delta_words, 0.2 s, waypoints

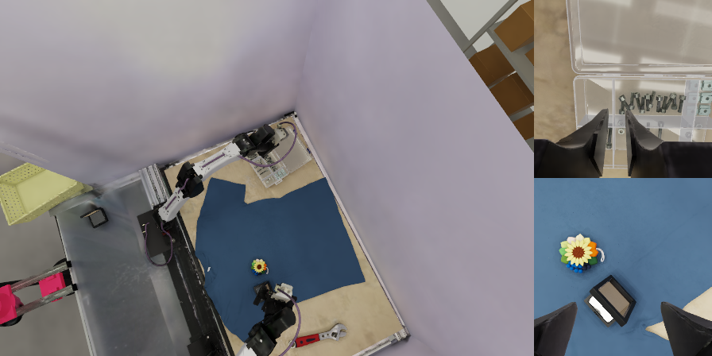R 26 1173 -190, 14 77 62, 94 9 -32, 89. L 2 1225 431, 46 83 31, 55 1 -84, 17. Camera 1313, 0 97 23, 100 0 0

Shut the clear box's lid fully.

R tipaway 0 L left 4 down 1 away 3 tipnear 1 cw 1 open 1
